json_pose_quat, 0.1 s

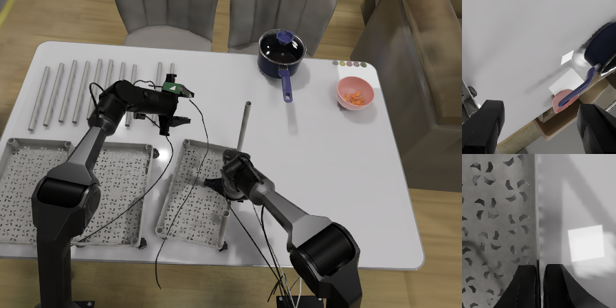R 342 -57 58, 11 -1 -99, -14 -99 0, 2. L 543 86 167, 42 -62 -66, 81 -7 58, 51. Camera -3 -2 919, 48 -4 -88, 5 -100 8
{"right": {"position": [0.342, -0.057, 0.058], "rotation": [0.003, 0.996, -0.072, 0.058], "gripper": 0.002}, "left": {"position": [0.543, 0.086, 0.167], "rotation": [0.411, 0.731, 0.544, -0.021], "gripper": 0.051}}

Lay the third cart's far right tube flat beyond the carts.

{"right": {"position": [0.340, -0.061, 0.055], "rotation": [0.010, 0.996, -0.072, 0.050], "gripper": 0.000}, "left": {"position": [0.519, 0.043, 0.196], "rotation": [0.446, 0.667, 0.582, -0.131]}}
